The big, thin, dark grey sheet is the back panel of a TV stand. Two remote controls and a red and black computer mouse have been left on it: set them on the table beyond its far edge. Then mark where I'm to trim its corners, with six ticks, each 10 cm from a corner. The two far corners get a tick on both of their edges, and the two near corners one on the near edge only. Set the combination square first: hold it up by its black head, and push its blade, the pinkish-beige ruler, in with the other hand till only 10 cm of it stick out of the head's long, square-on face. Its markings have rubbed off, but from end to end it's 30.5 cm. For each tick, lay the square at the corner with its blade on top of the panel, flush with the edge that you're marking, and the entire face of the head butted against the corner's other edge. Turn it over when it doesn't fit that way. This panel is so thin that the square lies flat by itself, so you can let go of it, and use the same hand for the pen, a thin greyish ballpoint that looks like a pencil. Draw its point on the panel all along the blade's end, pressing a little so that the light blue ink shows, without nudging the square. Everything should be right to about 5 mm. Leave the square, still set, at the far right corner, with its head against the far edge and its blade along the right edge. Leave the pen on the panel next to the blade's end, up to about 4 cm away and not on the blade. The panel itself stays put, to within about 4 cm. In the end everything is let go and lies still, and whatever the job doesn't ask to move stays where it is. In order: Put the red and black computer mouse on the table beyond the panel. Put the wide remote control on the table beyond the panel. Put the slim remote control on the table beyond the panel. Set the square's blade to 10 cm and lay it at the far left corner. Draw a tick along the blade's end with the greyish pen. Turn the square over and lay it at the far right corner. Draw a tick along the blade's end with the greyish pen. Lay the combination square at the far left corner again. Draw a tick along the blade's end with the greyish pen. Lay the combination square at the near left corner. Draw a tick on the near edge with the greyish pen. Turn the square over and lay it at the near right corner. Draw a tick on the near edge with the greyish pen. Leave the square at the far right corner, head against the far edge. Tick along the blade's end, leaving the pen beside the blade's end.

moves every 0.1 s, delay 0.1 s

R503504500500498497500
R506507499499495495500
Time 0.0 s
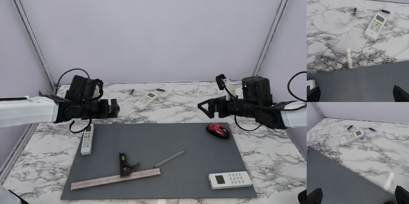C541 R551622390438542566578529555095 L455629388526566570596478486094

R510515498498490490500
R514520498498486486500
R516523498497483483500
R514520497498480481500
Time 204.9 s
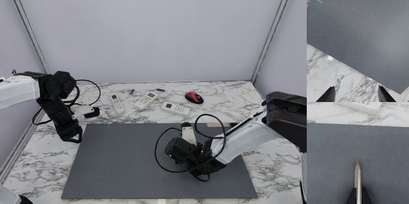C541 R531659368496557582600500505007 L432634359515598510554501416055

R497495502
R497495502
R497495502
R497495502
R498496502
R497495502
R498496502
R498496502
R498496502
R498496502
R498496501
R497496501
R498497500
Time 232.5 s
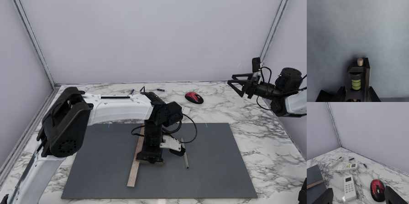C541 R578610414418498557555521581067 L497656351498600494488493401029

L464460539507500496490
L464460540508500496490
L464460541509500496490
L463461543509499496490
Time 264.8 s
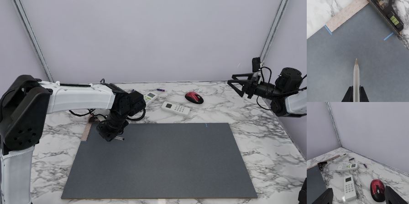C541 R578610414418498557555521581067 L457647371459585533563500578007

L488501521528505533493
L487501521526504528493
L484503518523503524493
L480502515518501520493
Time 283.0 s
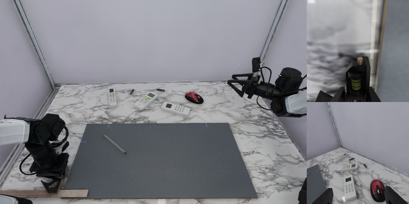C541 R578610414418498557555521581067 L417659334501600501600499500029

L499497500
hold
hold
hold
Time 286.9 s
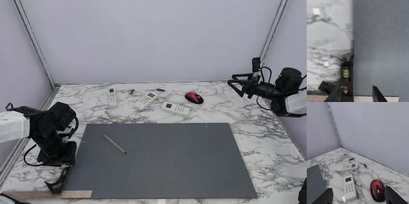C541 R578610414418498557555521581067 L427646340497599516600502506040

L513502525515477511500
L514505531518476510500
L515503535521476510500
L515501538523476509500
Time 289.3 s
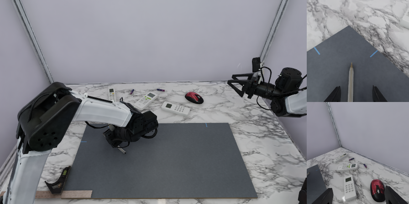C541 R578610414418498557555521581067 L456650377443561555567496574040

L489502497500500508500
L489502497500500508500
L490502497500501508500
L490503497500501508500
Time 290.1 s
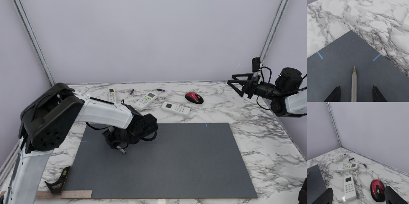C541 R578610414418498557555521581067 L454650377439557556567499574040

L498501498
hold
hold
hold
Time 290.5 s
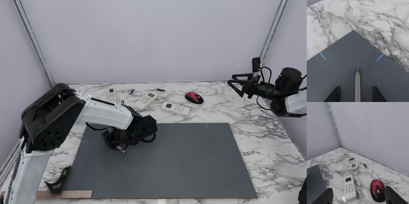C541 R578610414418498557555521581067 L453651376438556555567501574040

hold
L502503500
L502506500
L502511499
L503515499
L504518499
L504515500
L504513501501500497500
L504512501502500497500
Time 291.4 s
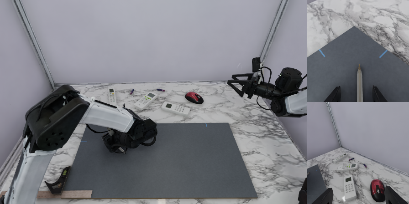C541 R578610414418498557555521581067 L453654375438556555567503574040

L505514502501500497500
L504514502
L504513502
L504510501
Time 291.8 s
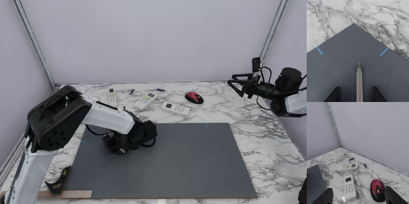C541 R578610414418498557555521581067 L453657375438556555567502574040

L504508501
L504507501
L503506501
L503506501
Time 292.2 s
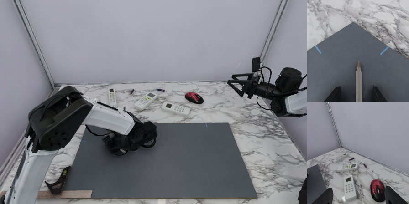C541 R578610414418498557555521581067 L453657375438556555567502574040

L503506501
L503506501
L502504500
L502502500
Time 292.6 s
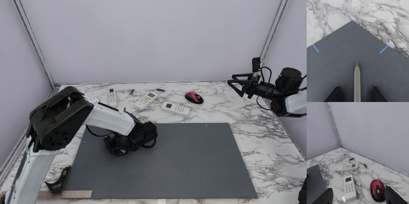C541 R578610414418498557555521581067 L454658376439556556568501574040

hold
hold
hold
L501500499500500499460
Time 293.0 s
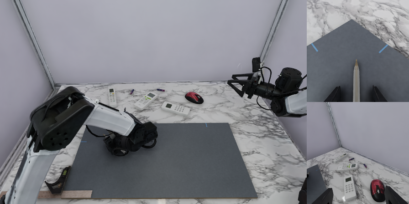C541 R578610414418498557555521581067 L454659376439556556568500574040

L500500499500500499460
L501501499500500499476
L500501499500500499493
L500501499500500499493
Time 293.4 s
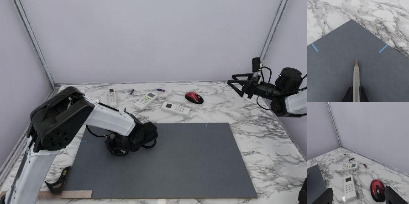C541 R578610414418498557555521581067 L454659376439556556568500574007

L500500499500500499493
L500494499
L500488500
L500480494497501498493
L500473489494502497493
L499472479488505494493
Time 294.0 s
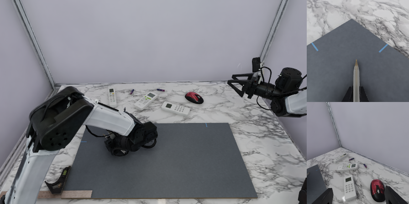C541 R578610414418498557555521581067 L454658374441559555567500574007

L498473471483508493493
L497479465479510492493
L497483463476511491493
L498487462475511491493
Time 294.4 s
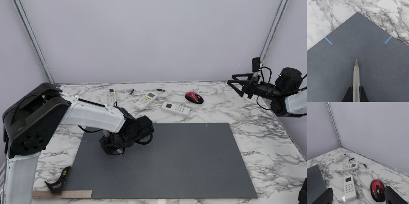C541 R578610414418498557555521581067 L454652367450571549571502570007

L497488461474512491493
L497488460474512491493
L496488459473512490493
L496488458473513490493
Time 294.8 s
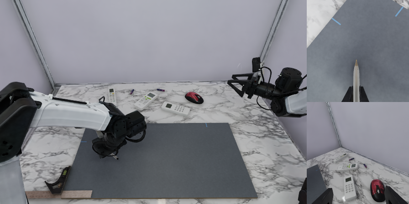C541 R578610414418498557555521581067 L455649356464586536578507562007

L495488458473513490493
L493489458473512490493
L492489459473512489493
L492488458473512489493
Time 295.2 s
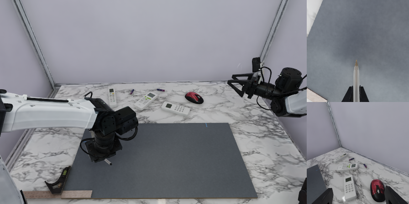C541 R578610414418498557555521581067 L455647345478596518586510551007

L493487457473512489493
L494486456473512489493
L494487455473512489493
L494487455473511488493
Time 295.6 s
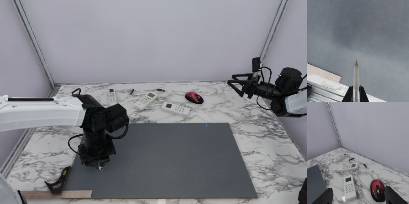C541 R578610414418498557555521581067 L455644333492599493592510538007

L494486456475511488493
L495487467481508491493
L495491470483507492493
L495495474484506493493
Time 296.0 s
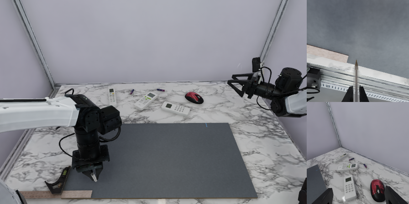C541 R578610414418498557555521581067 L454643323500597475596508528007

L494497477485506493493
L494500485488504494493
L495501492492503496493
L495503496494502497493
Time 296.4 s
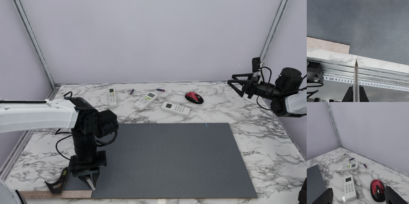C541 R578610414418498557555521581067 L453644318503593465597506524007

L496505498496502498493
L497504500496501498493
L497505503497501499493
L498505505
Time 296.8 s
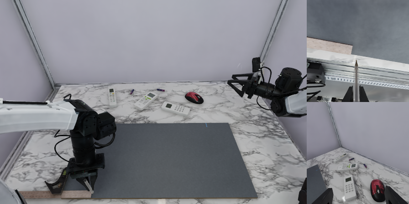C541 R578610414418498557555521581067 L452646317503593463597505522007

L498505504
L498503503
L498501502
L498499502
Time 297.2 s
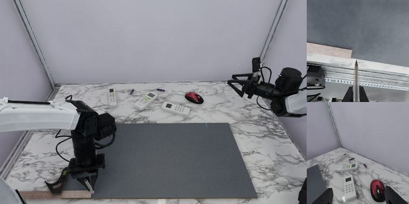C541 R578610414418498557555521581067 L452647318504592462597505522007

L498499502
L498499502
L498499501
L499498500
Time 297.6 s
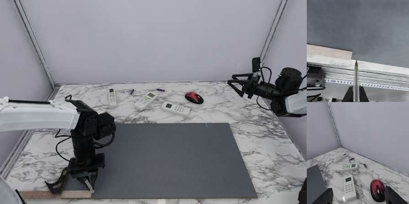C541 R578610414418498557555521581067 L452648319504592462597505522007

L500498499
L500498499
L500498499
L500498499
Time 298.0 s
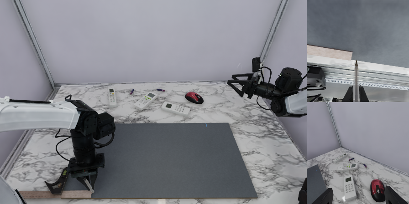C541 R578610414418498557555521581067 L452647319504592461598505521007

L500498500
hold
hold
L501499502
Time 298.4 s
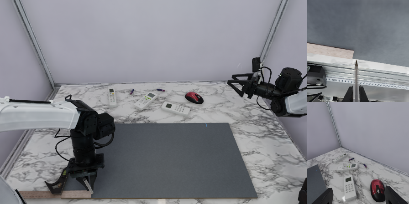C541 R578610414418498557555521581067 L451647318504592460598505521007

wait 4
L500501499
L500502498500501500493
L499505497498502501493
L499507496497502502493
L499508496496502502493
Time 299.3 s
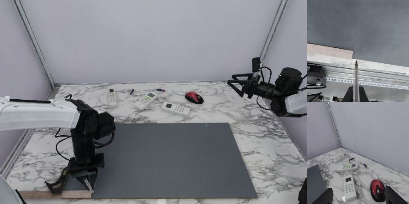C541 R578610414418498557555521581067 L451647318503592460598506521007

L499507496497502502493
L499506497498501502493
L500504497
L500502498
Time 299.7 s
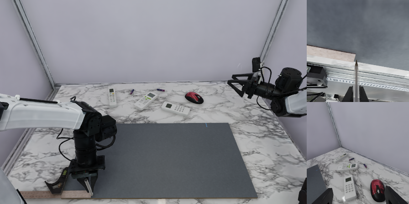C541 R578610414418498557555521581067 L451649318501590457597509521007

L500502498
L500502498
L500502498
L500502498
L500502498
L500502499
hold
L500502499
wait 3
L500501501
L499501502500501499493
L500501506500502499493
L500501509500503498493
L500501509500503498493
L500501511501503498493
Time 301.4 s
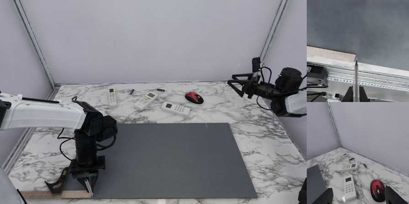C541 R578610414418498557555521581067 L451649318500590455598510519007

L500501514502502498493
L500501515502502498493
L500501516502502498493
L501500517503502497493
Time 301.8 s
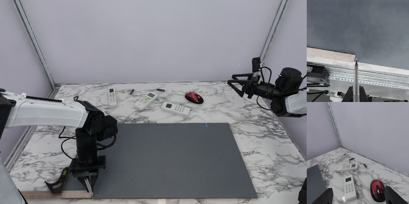C541 R578610414418498557555521581067 L451649318500588453598509517007

L501500516504502497493
L501500516505501497493
L501500516506501498493
L502500516506500498493
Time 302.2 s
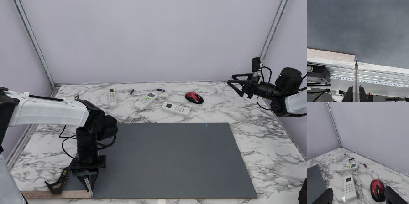C541 R578610414418498557555521581067 L451649318500588452598509515007

L502500516506500498493
L502500516506500498493
L502501515505500498493
L502501512505500499493
L501501509504500500493
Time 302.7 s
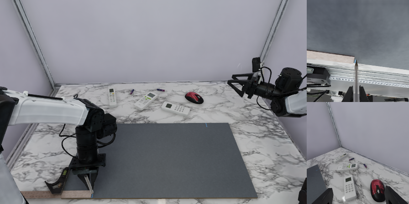C541 R578610414418498557555521581067 L451649321501589454598507516007

L500500503
L500500501
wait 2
L501497501502501498493
L501494502503502497493
L503488503506505493493
L504482505509507490493
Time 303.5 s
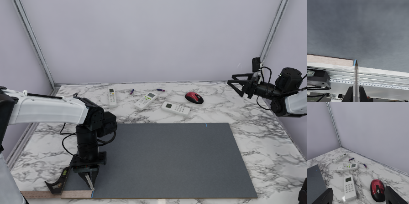C541 R578610414418498557555521581067 L451649323501591458599506515007

L505480503509507489493
L503480497505506491493
L501486493500504494493
L499491490497503497493
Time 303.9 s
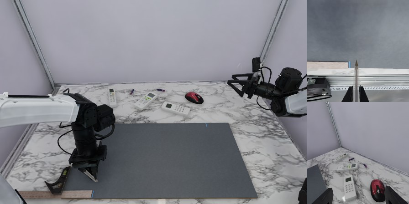C541 R578610414418498557555521581067 L452645326507595469600496508007

L505493492500502499493
L510493495503501499493
L522493502511500500493
L531492507517499500493
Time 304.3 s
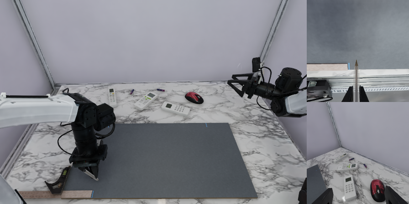C541 R578610414418498557555521581067 L454646328506596474600496506007

L537492512521498500493
L538492516524496500493
L537492518525495500493
L537494519526495501493
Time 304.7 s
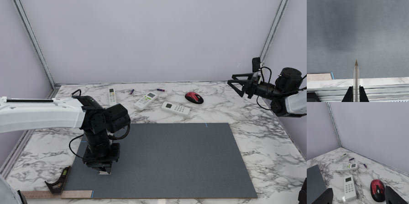C541 R578610414418498557555521581067 L465645332505600497600495502007

L537495520526495501493
L536498521526494502493
L534498521527494502493
L534497522527495502493
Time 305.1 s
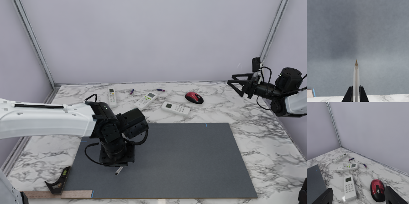C541 R578610414418498557555521581067 L477644338503597523600497502007

L535495522528495501493
L536495523528495501493
L535494523529496501493
L535494523529496501493
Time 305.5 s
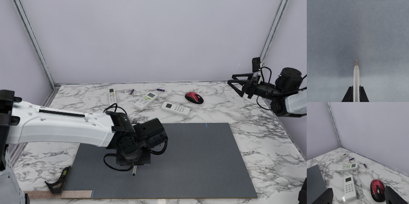C541 R578610414418498557555521581067 L488644345500588548600498502007

L533495522529496501493
L533497521529497501493
L531497519529497499493
L529495517529497497493
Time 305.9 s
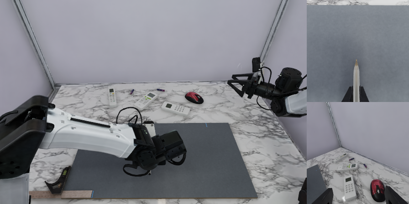C541 R578610414418498557555521581067 L498646351498572569600500503007

L522498512523497496493
L517501508517498495493
L511506504510499496493
L506510500506499498493
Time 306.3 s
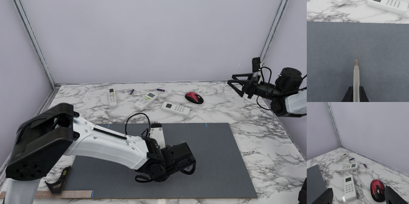C541 R578610414418498557555521581067 L504648355498559580600497505007

L501515497503500501493
L498518495502500503493
L496519494501501504493
L495518493500501504493
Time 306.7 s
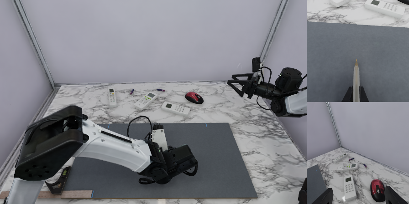C541 R578610414418498557555521581067 L506651356499556583600494505007

L494517492500501505493
L494513492500501504493
L493514492500501505493
L493514492499501505493
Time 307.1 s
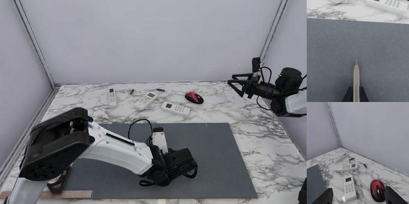C541 R578610414418498557555521581067 L505653356498556583600495505007

L494513492499501505493
L493513492499501505493
L493512492499501505493
L493510492500501505493
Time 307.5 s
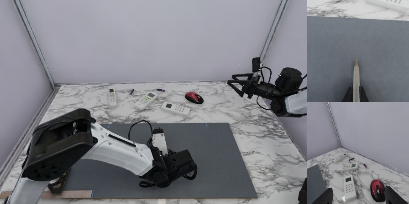C541 R578610414418498557555521581067 L505655356498556582600496506007

L493510492499501505493
L493509492500501505493
L493508492500501504493
L494507492500501504493
